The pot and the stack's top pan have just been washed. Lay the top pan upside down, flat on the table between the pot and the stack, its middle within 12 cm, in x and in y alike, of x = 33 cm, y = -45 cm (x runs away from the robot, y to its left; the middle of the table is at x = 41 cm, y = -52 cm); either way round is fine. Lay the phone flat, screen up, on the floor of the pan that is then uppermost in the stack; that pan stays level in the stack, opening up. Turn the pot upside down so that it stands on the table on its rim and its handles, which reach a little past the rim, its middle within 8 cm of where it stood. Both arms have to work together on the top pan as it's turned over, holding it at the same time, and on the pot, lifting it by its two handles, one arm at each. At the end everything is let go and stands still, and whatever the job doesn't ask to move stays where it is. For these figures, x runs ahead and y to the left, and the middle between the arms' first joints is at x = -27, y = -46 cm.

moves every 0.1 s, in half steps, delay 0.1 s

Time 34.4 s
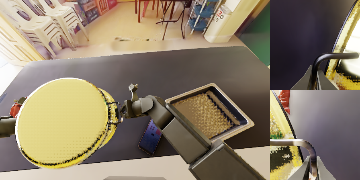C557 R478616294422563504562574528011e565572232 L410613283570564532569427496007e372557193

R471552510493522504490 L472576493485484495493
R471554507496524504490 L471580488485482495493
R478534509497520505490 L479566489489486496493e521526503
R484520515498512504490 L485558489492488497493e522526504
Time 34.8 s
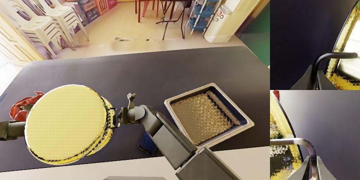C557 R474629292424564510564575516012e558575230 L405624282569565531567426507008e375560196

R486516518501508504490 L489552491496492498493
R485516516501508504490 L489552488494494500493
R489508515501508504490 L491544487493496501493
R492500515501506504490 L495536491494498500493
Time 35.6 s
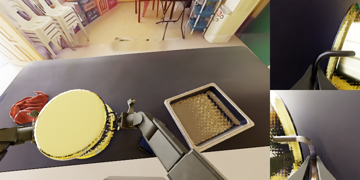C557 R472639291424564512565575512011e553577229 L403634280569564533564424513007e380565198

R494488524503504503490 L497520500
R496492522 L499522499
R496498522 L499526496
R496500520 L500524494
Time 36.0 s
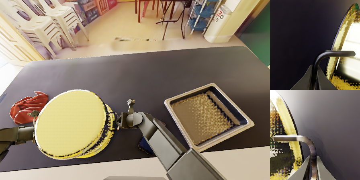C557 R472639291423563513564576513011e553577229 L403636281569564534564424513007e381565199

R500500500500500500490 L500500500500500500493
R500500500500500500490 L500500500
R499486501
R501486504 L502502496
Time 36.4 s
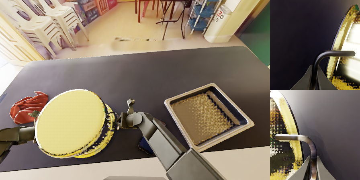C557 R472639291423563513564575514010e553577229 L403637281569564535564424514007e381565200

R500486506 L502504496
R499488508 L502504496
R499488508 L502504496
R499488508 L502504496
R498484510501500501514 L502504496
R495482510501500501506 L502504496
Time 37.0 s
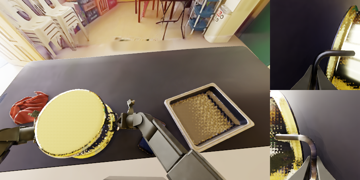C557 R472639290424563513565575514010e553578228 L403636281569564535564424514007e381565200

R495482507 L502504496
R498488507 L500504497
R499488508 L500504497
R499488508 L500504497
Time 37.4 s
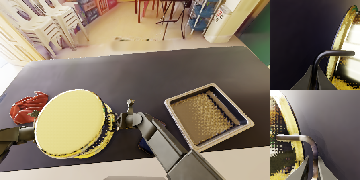C557 R471638290424564512565575513015e553578228 L403636282569564535564424513007e381565200

R509484508
R521478506
R544462504506500500500 L499498499
R565450504509500498500 L497492500
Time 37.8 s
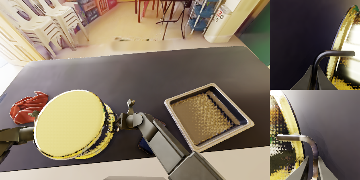C557 R472637289423563511564575514015e556578227 L403637281569563534564424512007e381565200

R576444507510500496500 L493486501
R575460509518494487506 L483482507500492500493
R572488506523488474506 L472478514501484501493
R575508498522486470508 L461480516501480501493
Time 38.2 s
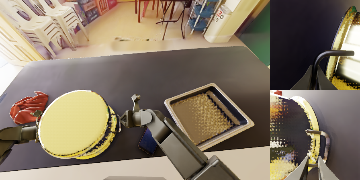C557 R481625289424564514565571526018e566578224 L405636282569564534564424515007e381565200

R575510498522484470505 L454482514503480500493
R575506500522482470508 L452490513501480501493
R576502505522482470506 L452492513501480501493
R577496509521480473508 L452492513500480500493
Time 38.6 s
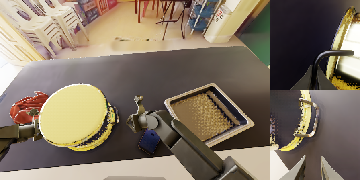C557 R490625287434574516571554545027e575575224 L401635286564565541562425521007e381565199

R579496508523478474506 L449494515500478500493
R585500508521480473508 L446492518501476501493
R583502506519480473506 L449490518501478501493
R583500506518478476508 L452488521501478501493
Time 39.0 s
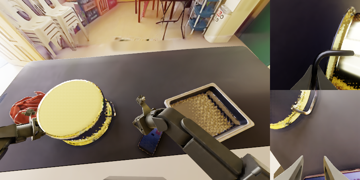C557 R499622286442579517567535565036e583570225 L397635288560565547560425528007e381565199

R583496509518476476506 L452488521501478501493
R590498508517476474508 L449486524503478500493
R589496510517476474506 L452486524501478499493
R590496508516476475508 L452488524501476499493
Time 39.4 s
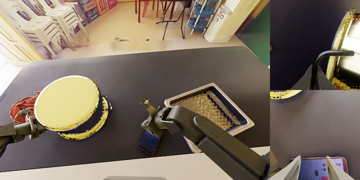C557 R509620285448584516554517582045e591564226 L392635291554566553557426535007e381565199

R590494508514476477506 L453486525503478500493
R594494510514476477508 L459492520503480500493
R597492510514474477506 L463496519503482500493
R599492509513474475507 L471504512501488499493
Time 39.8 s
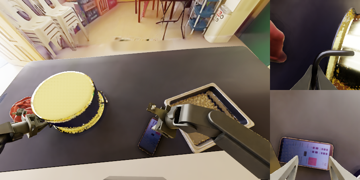C557 R520618283455588514534502594054e598556227 L387635294547566559554426540007e381565201

R599490509510476475500 L475508508501492499493
R599488509509476476500 L477504504500492500493
R601488509509476476500 L479500500499494501493
R609486508507476475500 L477496499
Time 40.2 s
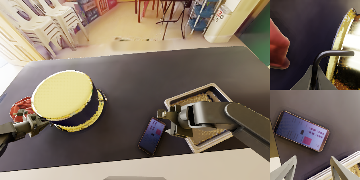C557 R532615282463592511509492599059e603548228 L386637295546565560552425542007e383565203

R613486510506478473500 L477496499
R584492514504492480500 L479496500
R580490512503494482500 L479496500
R592492501500484479500 L484496500
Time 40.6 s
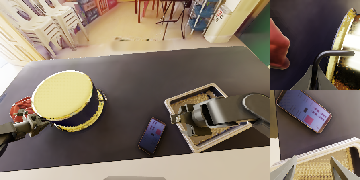C557 R544611281472596508489488599059e608541228 L386637295546565560552425542007e383565203

R590490508503492482500 L486496502
R595484514501496480500 L487496501
R597488505499490477500 L490496501
R596484509500492479500 L493496501
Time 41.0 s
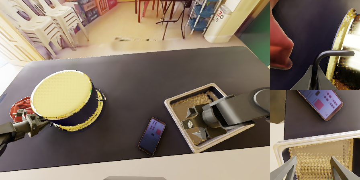C557 R555609280481598505473490596059e610536228 L385637295545565561551425543007e383565203

R590486508500498482500 L494496500
R580490506500500484500 L493496501
R571492504498502486500e514458501 L494498500
R566492505498504489500e513454502
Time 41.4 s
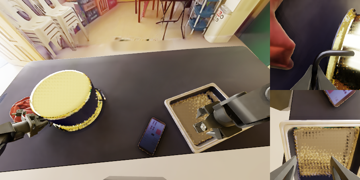C557 R564607279490599502464494593059e612532228 L384637295545565561551425543007e382565203

R563490508499504487500
R558494508501506489500
R552498505501506492500
R553496506501506492500
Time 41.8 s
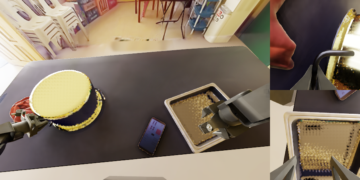C557 R568606279494600501461497592059e612527229 L384637295545565561551425543007e382565203

R553492506501506492500e510462499
R551492506501506492500e508458503
R551492506502506490500
R539498505502508493500
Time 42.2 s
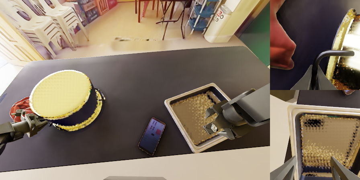C557 R572605279497600500459499591059e613523230 L384637295545565561551425543007e382565203

R532500503502508496500
R531500505500508497500
R531500505500508497500
R532500506502508496500
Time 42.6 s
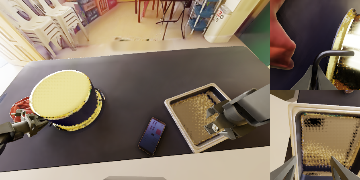C557 R572605279497600500459499591059e613523230 L384637295545565561551425543007e382565203

R529498506502508496500
R520498504
R508498503
hold
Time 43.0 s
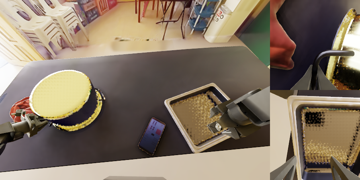C557 R576605279499600501462499592059e614522229 L384637295545565561551425543007e382565203

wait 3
R510524484490500495500 L500504500
R518546468481500493500 L500510500
R520566459475500490500 L504504502500500500514
R510574457474500488500 L511502504499500499508
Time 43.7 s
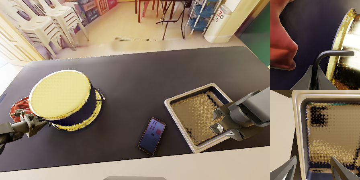C557 R581608277503600495464506593059e613522230 L383637295544565562551425542008e382565203

R500576457478498493500e464520532 L514502501499502499506
R499570466485498495500e469516528 L515500502
R509556476491496492500 L515500502
R496548493 L514504498
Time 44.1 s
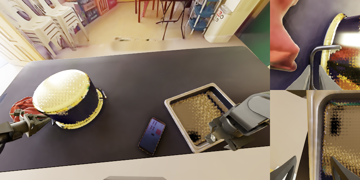C557 R584622269508598481464520591059e608526234 L382637296544565562551425543015e382564203

R488552489 L508504485
R490562474496496501500 L499502474
R493548477 L480484456
R490530485e484510512 L467474438
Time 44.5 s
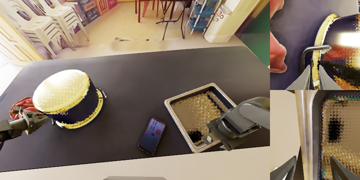C557 R584629269508598482464519591059e606529235 L383633297545564563551424541015e381564202

R486518493e485504513 L474472443
R486510493496496498491 L488456462500502500507
R484502506500498500491 L500446473499502499507
R483502505500498503495 L502454472499504501505
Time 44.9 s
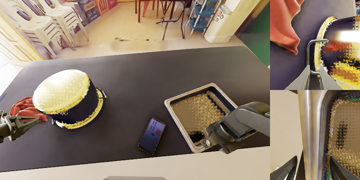C557 R585632267509598481465521591052e605530236 L376624290543565563550425543019e374560191

R486502502500498503460 L497448476500504500509
R489502502500498500460 L502446475499502499508
R490502498499498501464 L502456475497502500505
R492490497500498503466 L525478459501504499500e492500448
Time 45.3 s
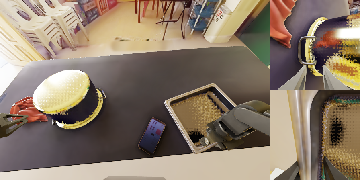C557 R584632268508598482464520591035e605530236 L375612287543564563551425542029e369555184

R493474498505498503466 L552502444506502498500e501516432
R493468498507500505466 L559520434503502497500
R496470498515500508490 L570518438503504495500
R499476499523500511469 L568504447507502493500
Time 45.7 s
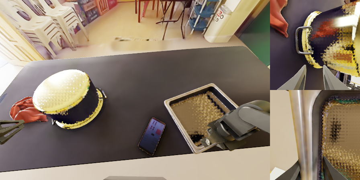C557 R583629268508599485463516592031e607528234 L380609279543561566551423538029e368555174

R498478494522500513471 L568510447507502493500
R499482493521498511474 L573514446505502493506
R498486494523498511477 L577512445506502492506
R498488489521500511479 L574508451506504492500
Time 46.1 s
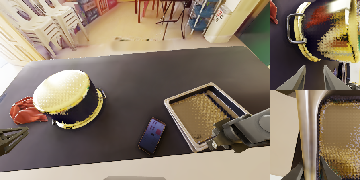C557 R583625270501600502463498593021e615525227 L391607272543555571550420532033e369557164

R498488489521500511480 L575512452505502493500
R498488491523500511482 L577508454505500493500
R499490490519500510484 L575508455505502493500e531530454
R498490491519500510485 L575510458506502495500e535534455
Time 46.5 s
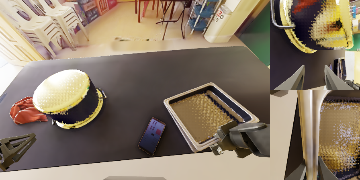C557 R582622271494598519464480591015e621524219 L403606266545549574548416526034e372560157

R498490494523500511487 L576506462506498492500
R501488492522500510487 L572508460503502495500
R500482497522500510487 L576508465503502495505
R494476508528500513490 L580510467506500495505
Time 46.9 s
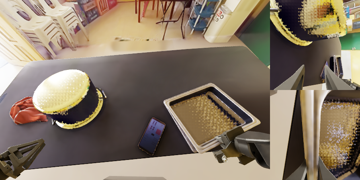C557 R582623269489594532465466587013e624524213 L414604263546543578546413521035e377565151

R494476505526500512490 L583512464503502492500
R496476501523500511490 L583514464502504493500
R496478501526500512490 L584510471504502496500
R494478502523500511490 L582508472502502493500e545536479
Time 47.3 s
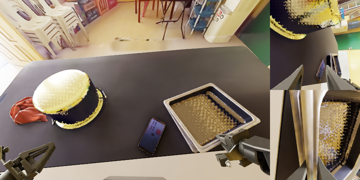C557 R582620271482586548468449580012e627524208 L427603260546537581544412515038e382570149

R494474500523498511490 L585508473502502490500e551538479
R496468501525498510490 L579506478503500492500
R497466500522500510490 L576510478502502493500
R500470506515502508490 L552510481
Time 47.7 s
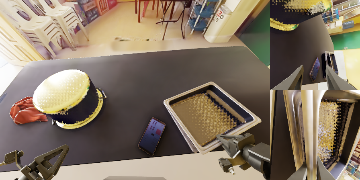C557 R581618270476577559471436571011e629524203 L440602258547531583541410510038e390576147

R502460509514502507490 L543508486500502497505
R502448514517502507490 L540506488501500499505
R503446513518500505490 L548506487
R504454510515500505490 L540506488
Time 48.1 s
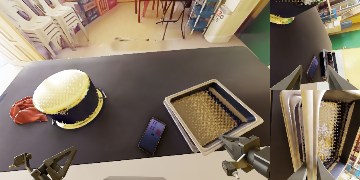C557 R581614270474572564473431567011e630523201 L447603257547529584541409509043e393579147

R499460508512500505490 L533504492500502497500
R501464507511502504490 L532502493
R501462510511502504490 L530502495
R501462510512500505490 L529502496500502497500
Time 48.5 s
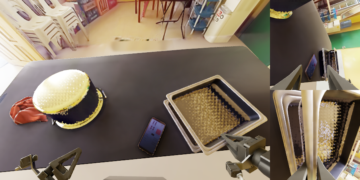C557 R581611270472569567474427564011e631522199 L451603257547528584540409508043e396581147

R502460511514500504490 L530498498502500496500e524514497
R504466510510502502490 L524502497e523514496
R502472509507502502490 L520502496
R502476509507500502490 L512502495
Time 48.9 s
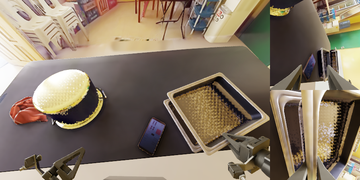C557 R581609271472566569475425561011e631521198 L454603257547527584539408508043e398582147

R502476509507500502490 L512502495
R505476509507502502490 L512502495
R504480507 L512502495
R500490503 L507502496
